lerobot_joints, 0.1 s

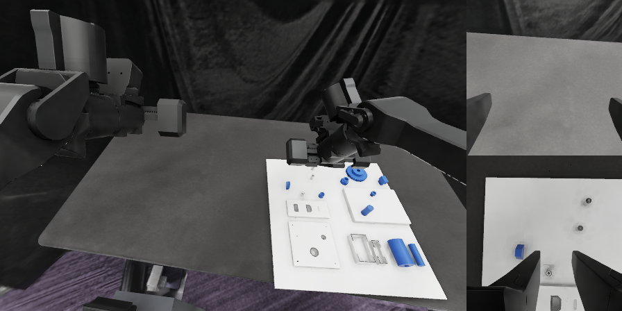R joints 16 100 83 -51 2 12, 391 -142 134, 37 7 -93, 7 -100 -5, 23. L joints -2 69 74 -43 0 -1, 352 241 290, 79 -2 -62, -1 -100 2, 86. Camera 43 40 553, 64 7 -77, 10 -99 0
{"right_j1.pos": 16.3, "right_j2.pos": 99.8, "right_j3.pos": 82.8, "right_j4.pos": -51.1, "right_j5.pos": 2.0, "right_j6.pos": 12.2, "right_grip.pos": 26, "left_j1.pos": -1.6, "left_j2.pos": 68.9, "left_j3.pos": 74.0, "left_j4.pos": -43.4, "left_j5.pos": 0.0, "left_j6.pos": -1.4, "left_grip.pos": 100}

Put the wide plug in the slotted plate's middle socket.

{"right_j1.pos": 21.8, "right_j2.pos": 110.4, "right_j3.pos": 87.1, "right_j4.pos": -54.4, "right_j5.pos": 2.6, "right_j6.pos": 16.5, "right_grip.pos": 28, "left_j1.pos": -1.6, "left_j2.pos": 68.9, "left_j3.pos": 74.0, "left_j4.pos": -43.4, "left_j5.pos": 0.0, "left_j6.pos": -1.4, "left_grip.pos": 100}
